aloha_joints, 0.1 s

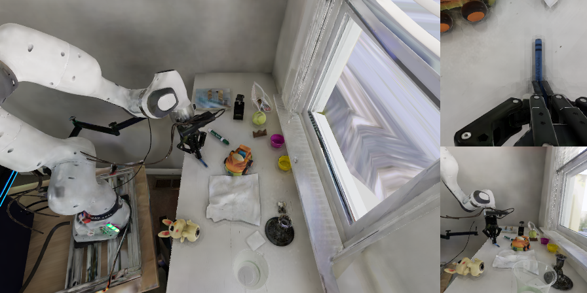R joints -1 -21 23 -155 -25 134 -72, 388 63 15, 16 -39 -91, -93 -36 0, 7. Camera 311 -471 720, 19 60 -77, 95 -31 0
[-0.024, -0.374, 0.401, -2.706, -0.431, 2.335, -1.258, 0.07]

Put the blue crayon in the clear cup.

[-0.004, -0.428, 0.378, -2.687, -0.388, 2.271, -1.312, 0.07]
